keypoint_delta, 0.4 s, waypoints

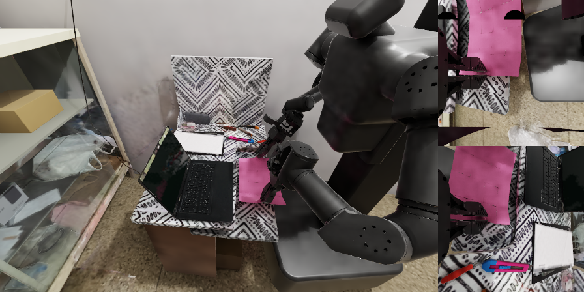R 218 665 763, -54 83 -11, -5 10 99, 9. L 194 669 478, -26 97 1, -7 -1 -100, 9. Camera 734, 0 62 78, 100 0 0

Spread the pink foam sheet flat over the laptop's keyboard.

R500464500499501509500499491 L500464500500500509499500492
